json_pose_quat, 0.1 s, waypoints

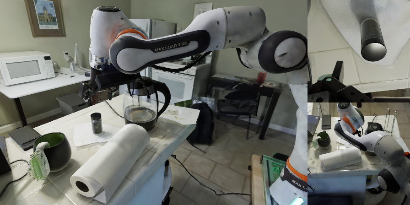R 757 246 168, 33 -9 -94, 30 96 1, 87. Camera 279 669 447, 43 -80 -41, -87 -49 4
{"arm": {"position": [0.757, 0.246, 0.168], "rotation": [0.174, 0.148, 0.973, -0.021], "gripper": 0.087}}

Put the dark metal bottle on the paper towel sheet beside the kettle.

{"done": true}
